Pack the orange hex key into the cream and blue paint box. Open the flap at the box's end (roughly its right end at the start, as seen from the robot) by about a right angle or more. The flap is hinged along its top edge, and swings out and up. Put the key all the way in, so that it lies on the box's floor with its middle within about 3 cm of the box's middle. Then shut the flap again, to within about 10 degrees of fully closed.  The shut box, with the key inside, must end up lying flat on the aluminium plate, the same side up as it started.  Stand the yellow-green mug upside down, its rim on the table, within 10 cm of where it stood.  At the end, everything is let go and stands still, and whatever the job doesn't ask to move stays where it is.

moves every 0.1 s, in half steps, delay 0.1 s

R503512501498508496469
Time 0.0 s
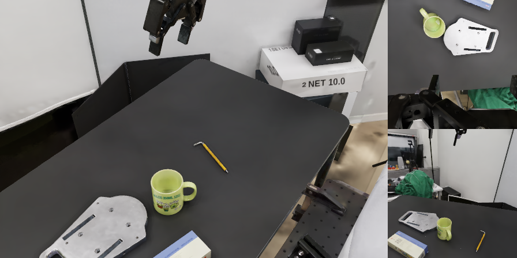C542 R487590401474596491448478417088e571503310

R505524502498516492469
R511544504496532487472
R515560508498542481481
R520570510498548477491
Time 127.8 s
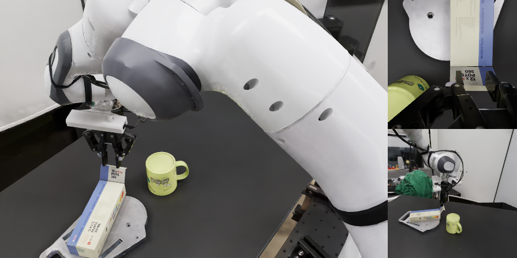C542 R445683415496597475402501520034e497552346

R492504502
R496504502
hold
hold
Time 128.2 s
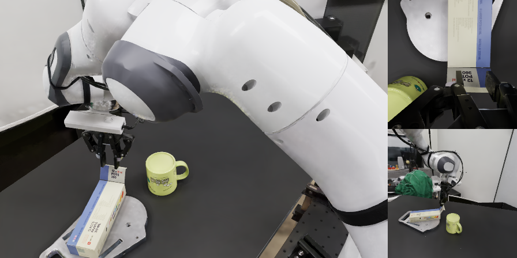C542 R443684415495597475402501520034e497552346

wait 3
R499506498
R499512498
R498524496500502500500
R499536498
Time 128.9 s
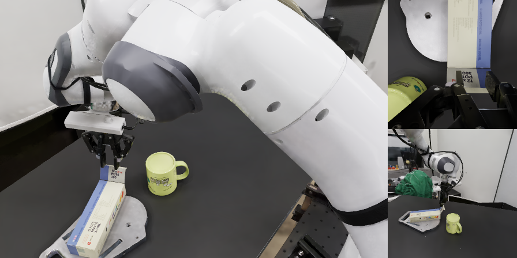C542 R443685415496597474402501519034e497553347

R500538509
R501536520
R500532531504504503500
R499528538504504505500
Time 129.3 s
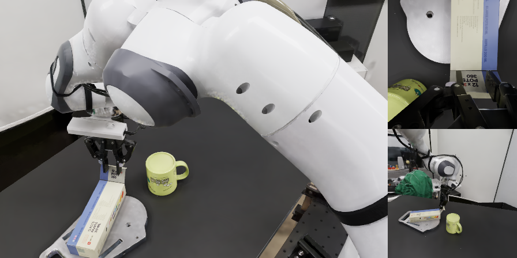C542 R445689415497596473402502519034e496556348

R497530539503504505500
R496532538
R494538529
R493542521
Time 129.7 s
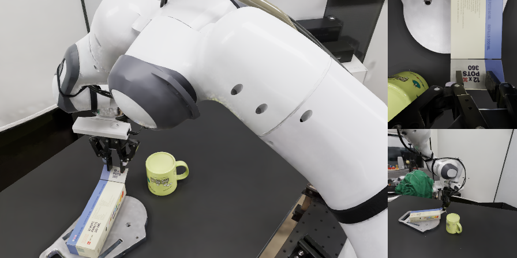C542 R446693419496596474402502521034e497560351

R489544514
R487546511
R485544501
R484542494504500505500
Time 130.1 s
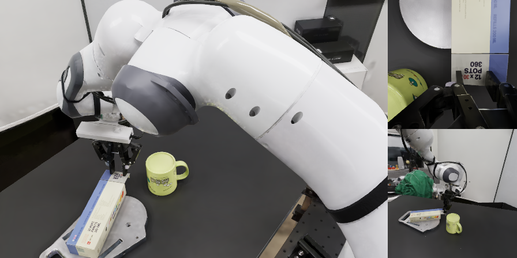C542 R447698420497596473402503521034e497565353

R481538489504502505500
R481536485505502506500
R481532483505502506500
R482526480505502506500
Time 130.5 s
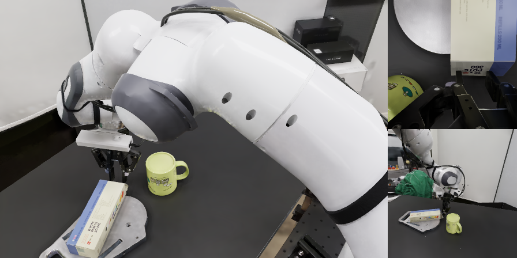C542 R446703418497596473402503520034e496568353

R483520479504502505500
R485514478504502505500
R488506479506502504500
R490498480506504504500
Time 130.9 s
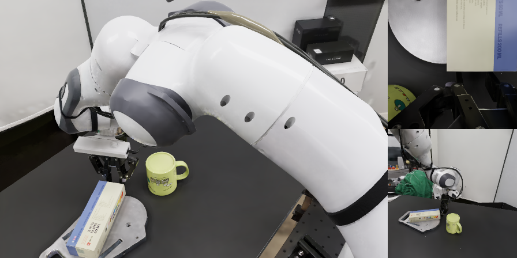C542 R444706415497596472402502520034e495569353

R493494477506504504500
R495492476506504504500
R498488477504504505500
R499486476504506503500
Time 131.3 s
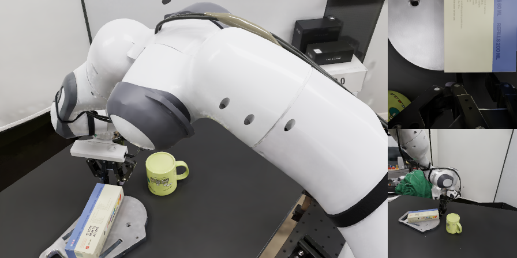C542 R443707413497596473402502519034e494569351

R500486473504506503500
R499486476504506505500
R500486478504506505500
R500486482504506505500
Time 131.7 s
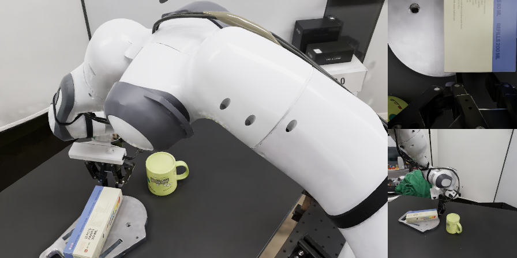C542 R442706411497596473402502519034e494568350

R502488486504506503500
R503488488504506503500
R502488490504506503500
R506490490
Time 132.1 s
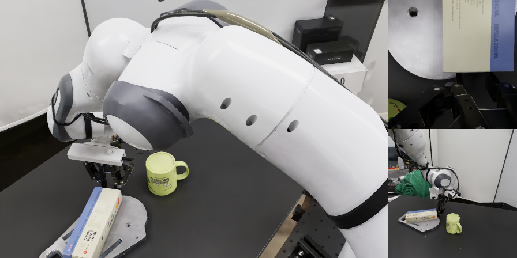C542 R441706410496596473402501519034e493567350

R511494490
R514500493
R513504498
R510504502
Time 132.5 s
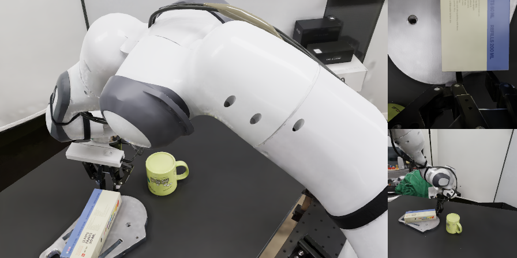C542 R441704409494597474402500522034e493564348

R504504505
R500502504
R497502504
R496502502
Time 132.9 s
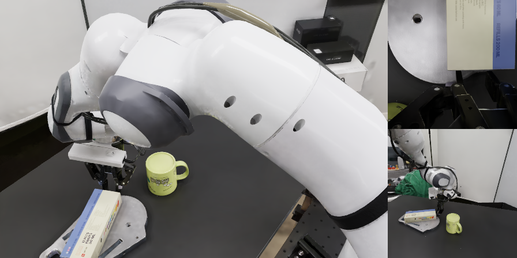C542 R443705409495597475402501522034e493564348

R496502502
R496502502
R497502504
R497502504
R497502504
R497502504
R497502504
R497502504
R496504502
R498504501
R500504500
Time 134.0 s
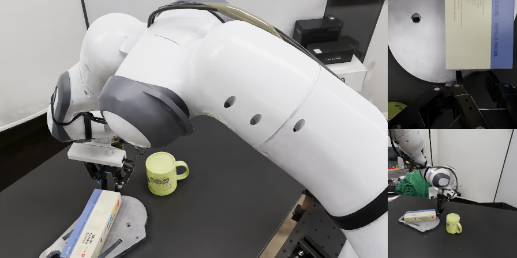C542 R442704409495597475402500521034e493564348

R500504500
R500504500
hold
hold
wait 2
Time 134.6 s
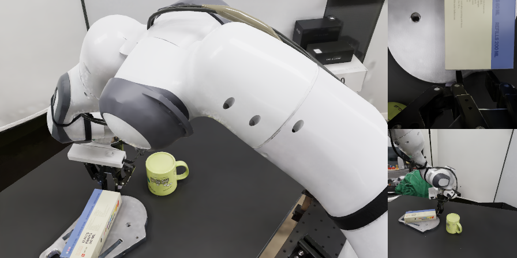C542 R442705409495597475402500521034e493564348

hold
R502492508
R505484515
R507460528
R509438533
R510406531498500501540
R509378524496500502540
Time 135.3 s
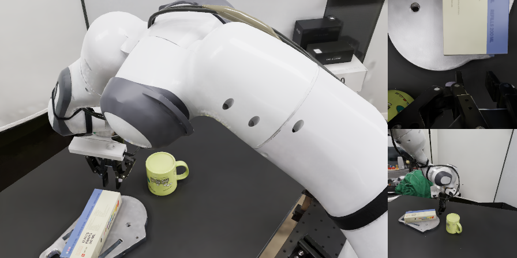C542 R442701414495597476402500522036e494563348

R511374513496498500540
R515380504496498497540
R521410492496498495533
R526436485497500495524
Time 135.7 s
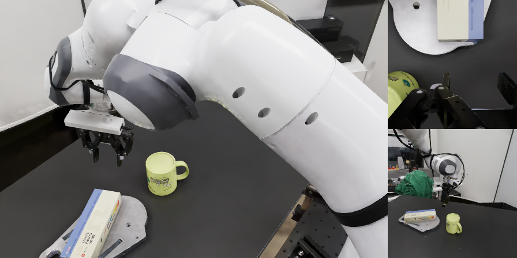C542 R441685419492597476402497521068e496557348

R526464481497500493516
R527480478497500493507
R525488479498500492500
R524488482498500492500
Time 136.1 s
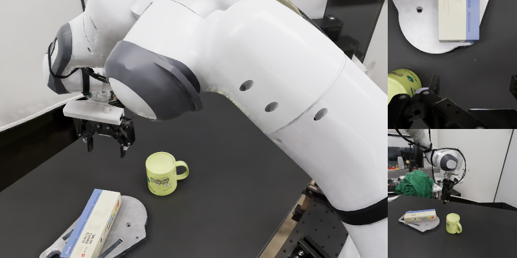C542 R441680420492597475402497521088e497553348

R523488482499500494500
R522486481499500494500
R516486483
R511488486
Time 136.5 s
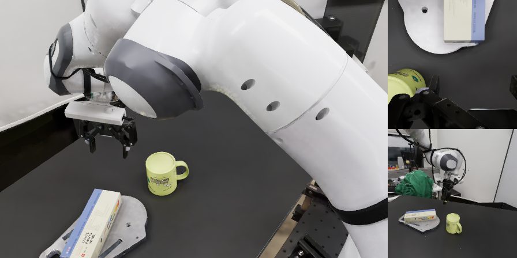C542 R443680419494597475402499520088e498552347

R505492491
R500498496
R498502501
R497504504
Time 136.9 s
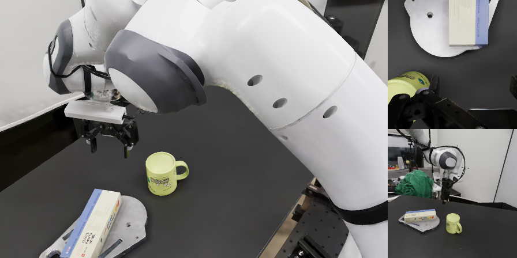C542 R444678417495597475402500521088e498550346

R497506504
R495504504
R495504504
R496504506
R496504506
R496504506
R496504506
R496504506
R498504505
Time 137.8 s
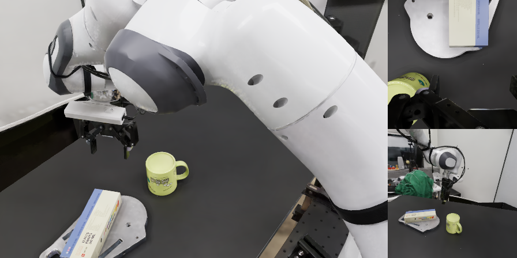C542 R444678417495597475402500521088e498550346

R498502505
R498502505
R497502504
R497502504
hold
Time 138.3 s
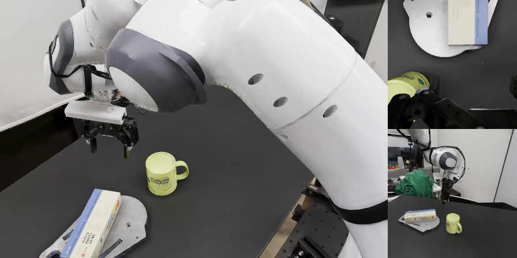C542 R444678417494597475402500521088e498550346

hold
hold
hold
hold
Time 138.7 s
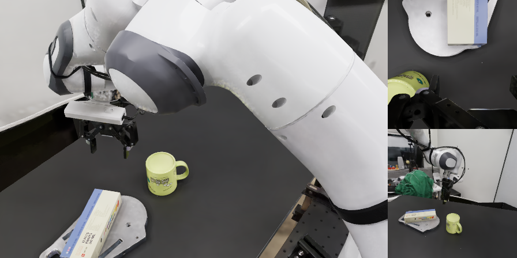C542 R444679417494597475402500521088e498550347

hold
hold
hold
hold
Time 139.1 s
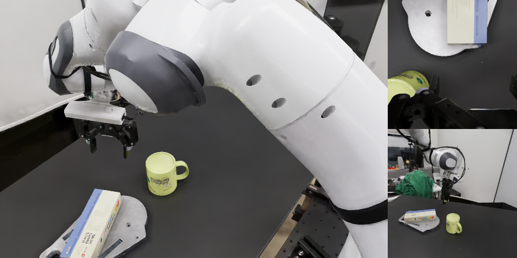C542 R444679418494597475402500521088e498550347

hold
hold
hold
hold
